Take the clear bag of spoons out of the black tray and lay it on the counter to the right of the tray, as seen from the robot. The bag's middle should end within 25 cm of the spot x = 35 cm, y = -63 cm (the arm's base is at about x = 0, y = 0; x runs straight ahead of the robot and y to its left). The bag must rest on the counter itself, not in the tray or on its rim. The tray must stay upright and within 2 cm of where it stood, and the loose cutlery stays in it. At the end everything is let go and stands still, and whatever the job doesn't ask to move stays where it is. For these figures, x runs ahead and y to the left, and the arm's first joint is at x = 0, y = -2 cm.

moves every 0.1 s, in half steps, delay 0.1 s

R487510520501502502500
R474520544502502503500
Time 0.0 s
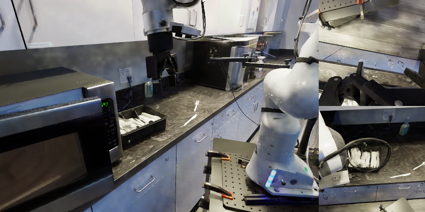C524 R507550381511598484449491414087e616467371

R448540584505506508500
R430556620508508512500
R417568643513510516500
R410574652514512517500
R408576651515514519500
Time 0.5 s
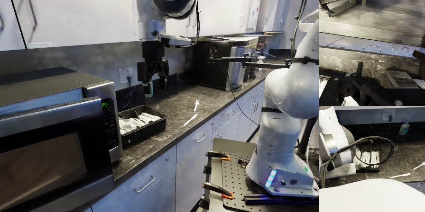C524 R495559399501599488443491418087e607466374

R407576649516514521500
R404576646516514521500
R403578644518512520500
R399580642515512516500
R397586642514510515500
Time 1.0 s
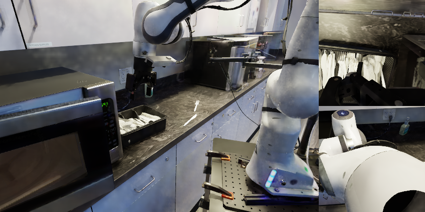C524 R479574425485599498436489424087e591467382

R401586627510506512500
R407584613509502506500
R424570585505500504500
R436556563
R454530540
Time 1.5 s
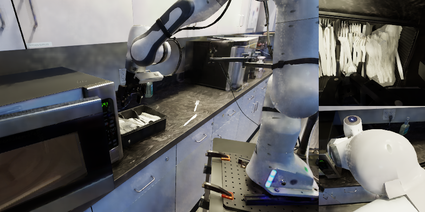C524 R465589442481598504433490427087e573472390

R469510525
R479496516
R487490513
R490490511
R494492509
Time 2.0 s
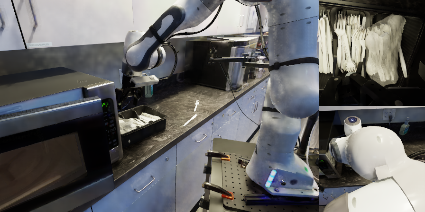C524 R462591445481598504433490426087e568474393

R495496508
R498498504
hold
hold
hold
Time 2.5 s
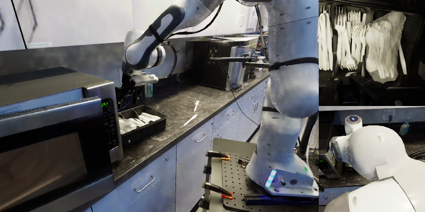C524 R462591446480598504434489426087e567475394

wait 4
R491522504
R481546508
R468580514500502500500
R460606519
R460618519
R462618515
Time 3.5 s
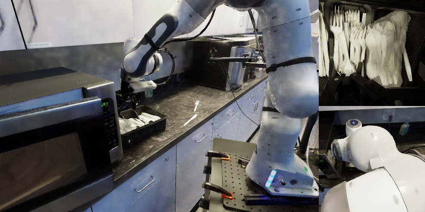C524 R459603447481598503433490426087e561479396

R471598510
R476576506
R481550503
R484532501
R486516500
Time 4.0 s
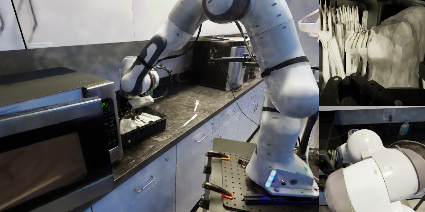C524 R457619449482598504433491427087e552487401

R487504499
R489498498
R492496498
R492498498
R493498497
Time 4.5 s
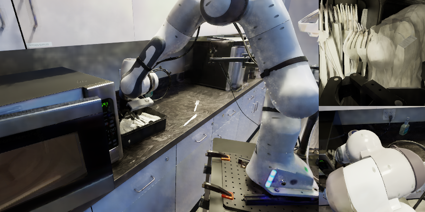C524 R456619449482598504433490426087e551488401

R495500496
hold
hold
R504502499
R504500499
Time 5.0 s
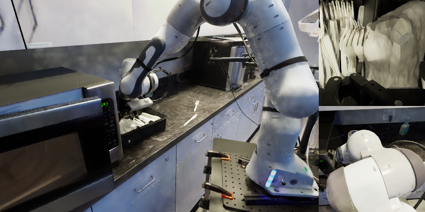C524 R455619449480598504433489426087e551488401

R504500499
hold
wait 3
R502496499499502498460
R502496499499502498460
R502496499499502498460
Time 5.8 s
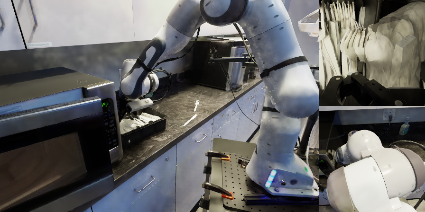C524 R455620449480598504433489426074e551488401

R502496499499502498460
R503498501501502497460
R503498501501502497460
R503498501501502497460
hold
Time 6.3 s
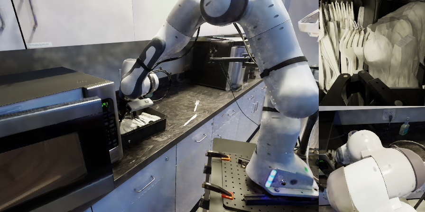C524 R455620448480598504433489427071e551488401

hold
hold
hold
R500480500
R498462501
R497426502
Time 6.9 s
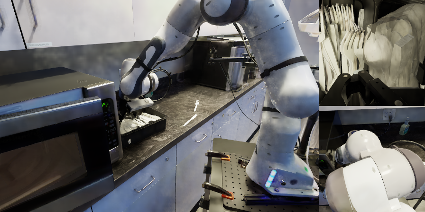C524 R456619448481598504432490427071e552486400

R498396504
R498372504
R499360503
R501374502
R501394502
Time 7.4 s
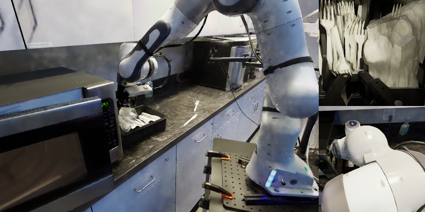C524 R455598448481598503432490427071e559480397

R501436502
R499470503
R496492505
R494502506
R494502506
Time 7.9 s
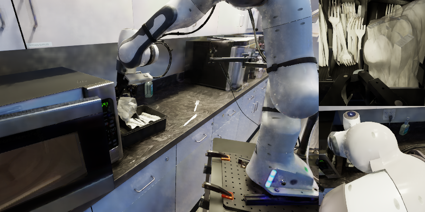C524 R456590448481598503432490427071e564477395

R493502504
R493502504
R492502503
R492502503
R492502503
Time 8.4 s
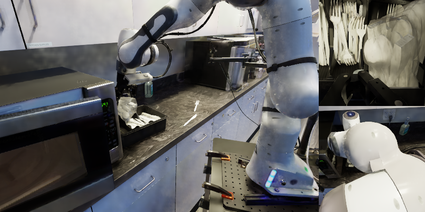C524 R456590448482598504432490427071e564477395

R492502503
R492502503
R495500503
R497500502
hold
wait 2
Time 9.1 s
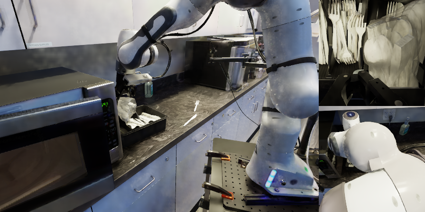C524 R455590449481598505432490427071e564477395

hold
R522500519
R541500538499502503490
R580500575499510503490
R616500601501516504490
R642496615501524504490
R654492615500530507490
R654488605498534508490
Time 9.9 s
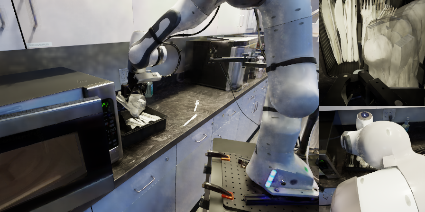C524 R472592470482598510423492437071e568476398

R651488600498536511490
R649488596498538511490
R647490597499540513490
R646492598500540512490
R643494598500540512490
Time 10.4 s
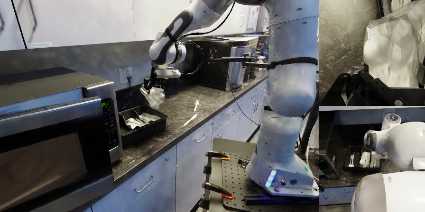C524 R499591494481597517409489460071e575474402

R638510598499538510490
R633524597499536510490
R618564590499532510490
R606600586501526509490
R577630562501516504490
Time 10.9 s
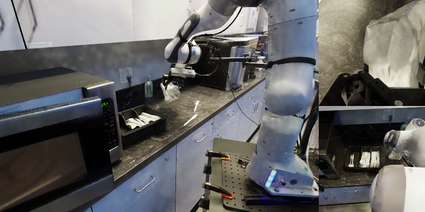C524 R524596514481596522403484483071e577476408

R550644544499506503490
R519626526
R501602516
R494568513
R494546509
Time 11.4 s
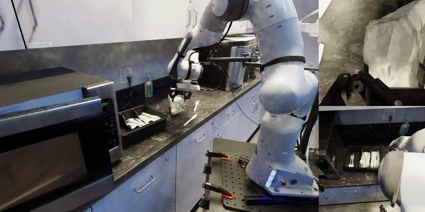C524 R531619519482596523402485487071e572484419

R495522508
R499508506
hold
hold
R502500499501498504517
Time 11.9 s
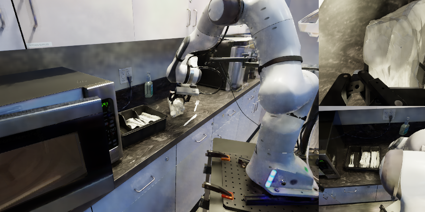C524 R530622520482596523402484487071e570487422

R502500499501498502517
R502500499501500502517
R501500497500500500510
R501502494
R501502494
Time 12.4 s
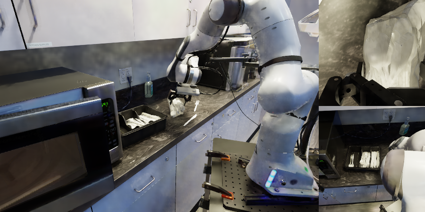C524 R530621521480595523402483486087e571486422

R502502496
R502502496
R502502496
R502502496
R502502496
R502502496
R505474497
R508446497
R505396492
R500352486
R489346472
R481358460
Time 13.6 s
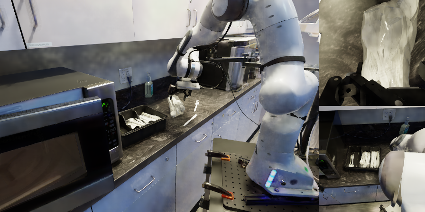C524 R529607522480595525403483485087e573482417

R490408459
R500454467494502499500
R511486476495504496500
R515500486497504495500
R512500490497504495500
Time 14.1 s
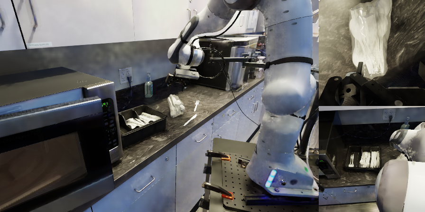C524 R526596518478595524403482485087e578476409

R509496492
R505494492
R503494493
R502494496
R502496496
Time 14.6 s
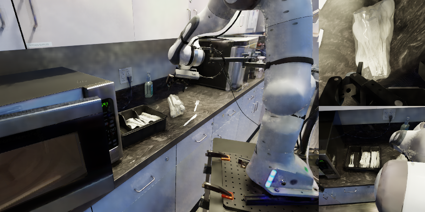C524 R527596518481595523402483486087e578476409

hold
hold
hold
hold
hold
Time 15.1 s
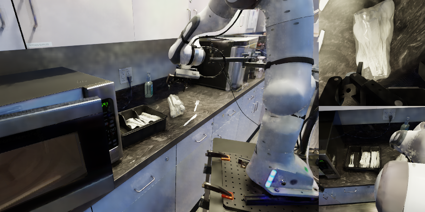C524 R528595517481595523402483486087e578476408

hold
hold
hold
hold
hold
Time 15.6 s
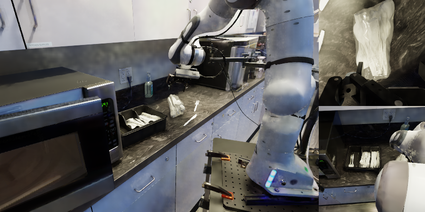C524 R528595517481595523402483486087e578476408

hold
hold
hold
hold
hold
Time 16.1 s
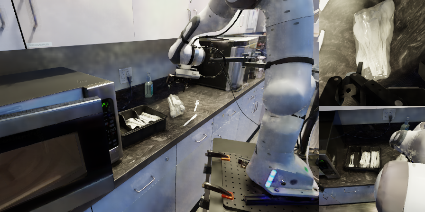C524 R528595517481595523402483486087e578476408

done
